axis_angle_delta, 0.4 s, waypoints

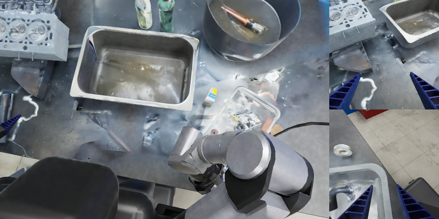R 108 -370 93, -38 -60 -70, -84 55 -1, 50. L 251 420 217, 77 -30 -57, -37 -93 -2, 103. Camera 182 -169 874, 24 6 -97, 17 -98 -2

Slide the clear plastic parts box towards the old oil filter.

right position: -0.1 -0.1 -0.4; rotation: 0.74 -0.55 -0.38 0.2; gripper: 1.0
